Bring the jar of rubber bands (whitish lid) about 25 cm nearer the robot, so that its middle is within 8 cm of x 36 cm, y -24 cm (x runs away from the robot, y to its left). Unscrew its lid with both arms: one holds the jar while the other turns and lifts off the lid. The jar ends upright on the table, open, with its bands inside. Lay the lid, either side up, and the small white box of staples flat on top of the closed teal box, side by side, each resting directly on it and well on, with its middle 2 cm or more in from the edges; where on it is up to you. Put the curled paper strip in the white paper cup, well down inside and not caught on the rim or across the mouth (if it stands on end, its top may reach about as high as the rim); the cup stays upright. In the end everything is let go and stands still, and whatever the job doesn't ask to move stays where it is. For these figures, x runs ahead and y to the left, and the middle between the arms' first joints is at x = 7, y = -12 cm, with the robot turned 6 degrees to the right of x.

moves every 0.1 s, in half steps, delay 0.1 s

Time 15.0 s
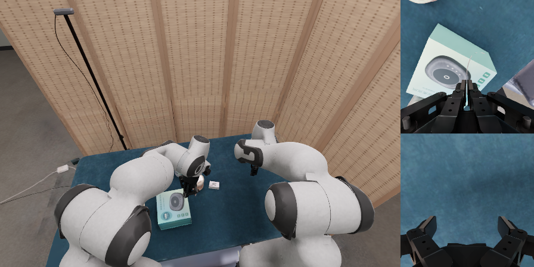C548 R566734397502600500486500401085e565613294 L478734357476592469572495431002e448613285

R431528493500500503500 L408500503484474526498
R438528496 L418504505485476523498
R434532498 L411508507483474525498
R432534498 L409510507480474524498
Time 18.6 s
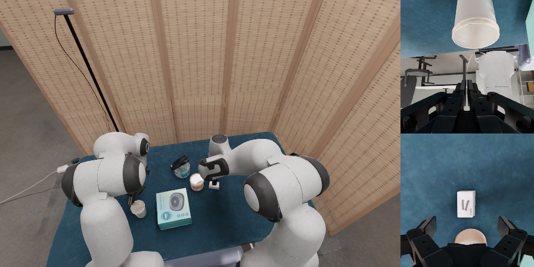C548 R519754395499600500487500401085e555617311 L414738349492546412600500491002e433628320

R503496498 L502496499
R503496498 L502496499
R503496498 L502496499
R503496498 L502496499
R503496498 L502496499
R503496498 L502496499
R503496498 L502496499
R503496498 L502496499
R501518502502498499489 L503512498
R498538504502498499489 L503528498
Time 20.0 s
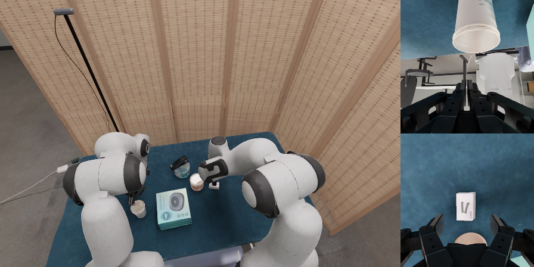C548 R520760394501600499487499401065e553620315 L415741349492547412600500490002e433629322

R495572511 L511564495
R495566514 L512560496
R495562514 L515556497
R495560514 L515554497
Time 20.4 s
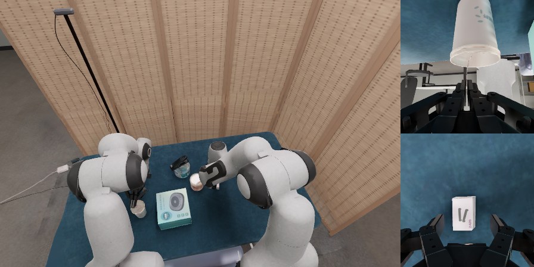C548 R520769394501600498487498401065e552623321 L415748349491546412599500490002e433632325

R494546512 L513542498
R494532512 L512532496
R494520512 L510526497
R497514512 L509522499
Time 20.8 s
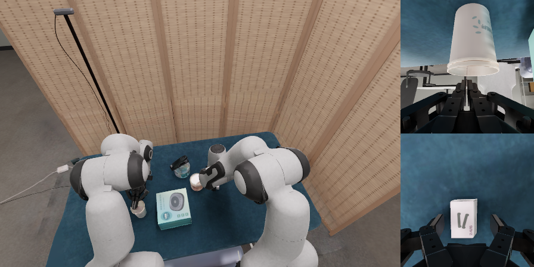C548 R519773394501600498487498401065e551625325 L416750349490545411599500489002e433633327

R497512512 L509520499
R499512508 L509520499
R498512504 L509518496
R498508501 L509514496
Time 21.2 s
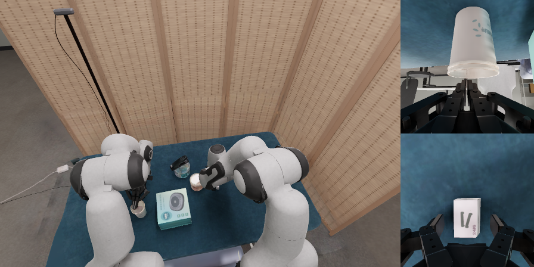C548 R519774395500600499487499401065e550626326 L416752349490546412599500489002e433634327

L509510496
L506504498
R500496500500500500460 L504500499502498499515
R500496500500500500460 L501496502502498499515
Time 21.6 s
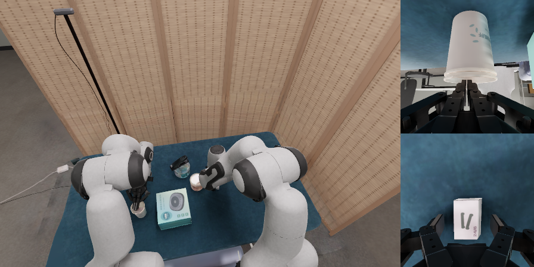C548 R519775396500600499487499401064e550626327 L417753348491546412600500490002e433634328

R502496499500500500460 L501496502502498499515
R502498499500500500460 L500496500
R500498497500500500465 L498496501
R502500496500500500471 L498496501
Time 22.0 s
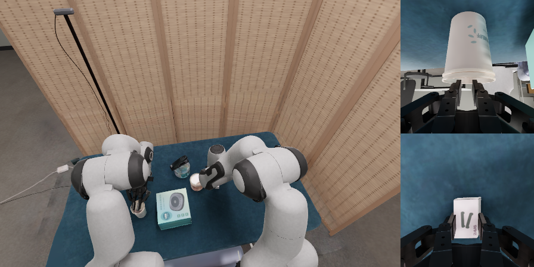C548 R519775396500600500487500401029e550626327 L417754348492547412600499491017e433634328

R502500496500500500471 L498496501
R502500496500500500471 L497496500
R502500496 L497496500
R504500495 L497496500
R502500496 L497496500
R504500495
R504486495
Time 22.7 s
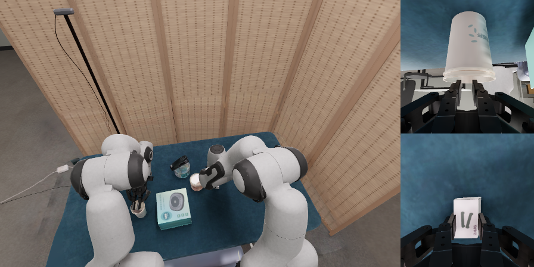C548 R519775396500600500487500401029e550626326 L417753349492547412600500491017e433634327

R504472495
R504450495 L500482497507500500500
R503432493 L500464497514500499500
R503412490 L500438497523502498514
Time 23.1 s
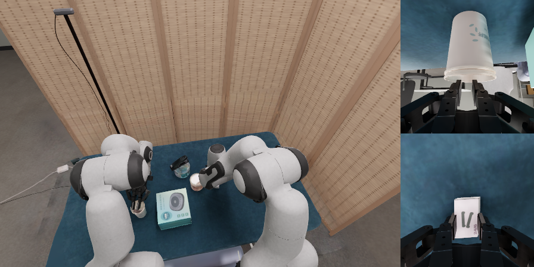C548 R519772397500600500487500401028e551625324 L417752349492549413600500491017e433632324

R502398489 L500416497532502497514
R501388487 L501398494539502496524
R498384484 L501388492545502494512
R499388481 L502388489545502494519
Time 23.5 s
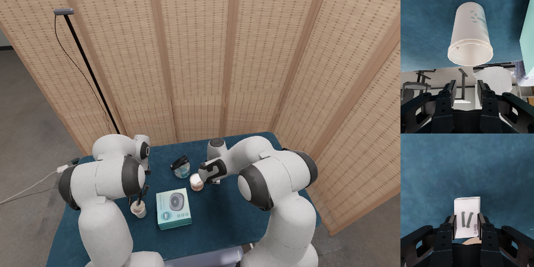C548 R519759398502600501487502401028e553620316 L417740351493562422600501492041e434623311

R498396480 L501394487544504493509
R496426481496500505490 L499430486531504495508
R496454481495498506490 L501466487518504494500
R494478482495498506490 L500496490508504497500
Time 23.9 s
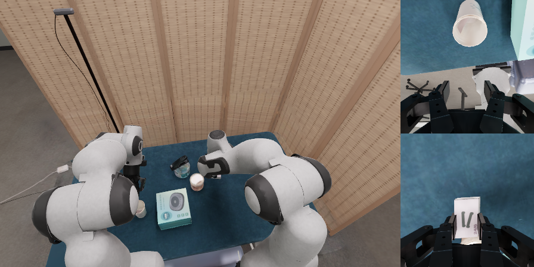C548 R520747398503600502486503401027e555617309 L417725350494576435600501492050e437615293

R494492482495498506490 L501514494
R494494482495498506490 L500518500
R494494482495498506490 L498514501
R495494484495496506490 L498508504
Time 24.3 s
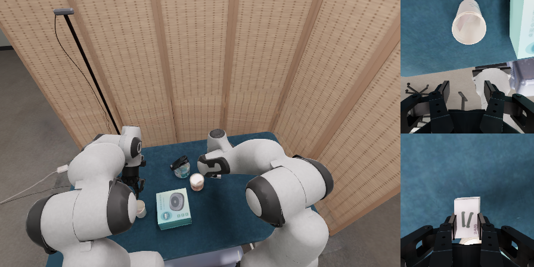C548 R519747397502600501486501401027e555616307 L417726349494577436600501492050e437614289

R499494488498496504490 L499504506
R501492492 L499502506
R503492493 L499500506
R503494493 L497498507
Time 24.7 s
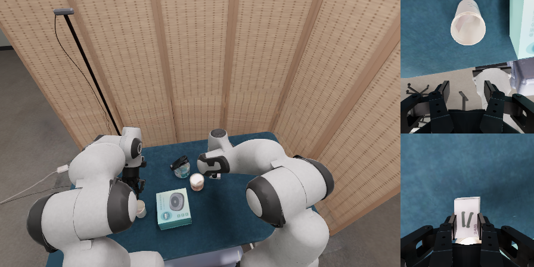C548 R519746396500600500488500401027e555616307 L417727349494577436600500491050e437614290

R501498494 L497496507
L497496507
L498496504
hold
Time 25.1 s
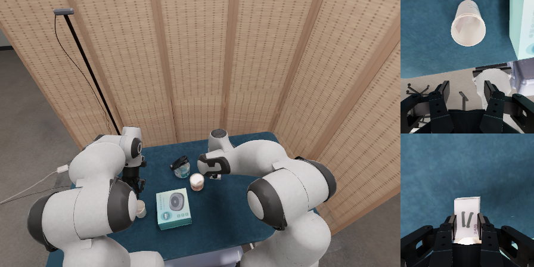C548 R519746395500600500488500401027e556616306 L417726349494577436600500491050e437614290

R498502504
R498502504
R498502504
R498502504
R498502504
R498502504
R498502504
R498502504
R498502504
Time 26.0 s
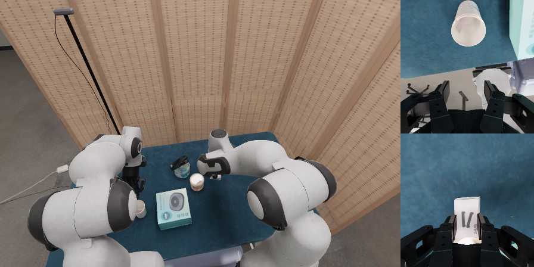C548 R519746395500600500488500401027e556616306 L417726349494577436600500491050e437614290

R498502504
hold
R479496491500510500490 L498500501506506498500
R459492478500518500490 L498500501513514498500
R435486461500528500490 L498502501520520498508
R419482450500534500490 L498500501528526497508
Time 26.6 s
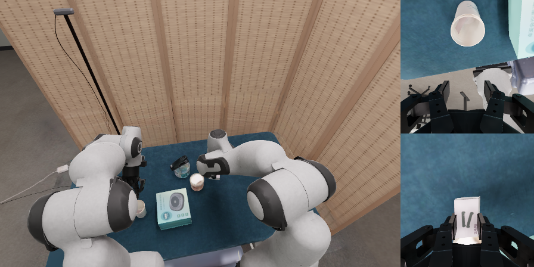C548 R516746394500600500483500402027e555616305 L417727351493578437599498487050e437614289

R425478451500532500490 L500500493529524499508
R427476447499534498490 L502498486530526498500
R433476445499536498490 L503498483532528497500
R434478444499538498490 L504500482534528495500
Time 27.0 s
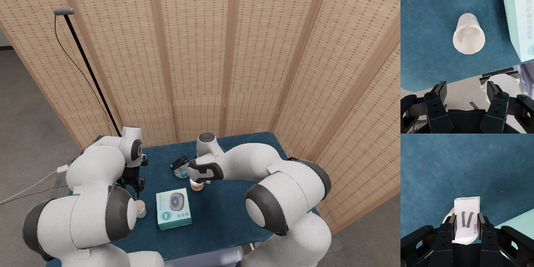C548 R503744387499600500468500405027e553615303 L416727352489584447597497475058e438613283

R429480440499538498490 L504500482534528495510
R428482438499540498490 L504502482534530493510
R429484440498538497490 L504502482534528493509
R429488440498538497490 L504502482533530491500
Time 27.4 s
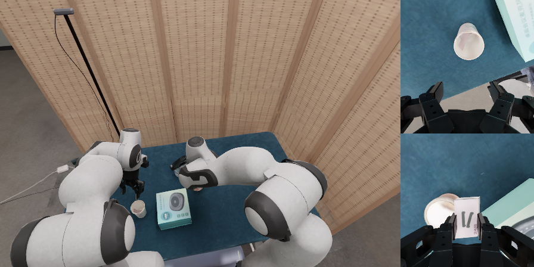C548 R491743379499600501452500412027e551615301 L416726352487591461593497462068e440612273

R427488444498540497490 L503502483535530490500
R431490449498538497490 L504502485532528489500
R433494452498536497490 L507502485535530487510
R433500455498536497490 L509504486537534483510
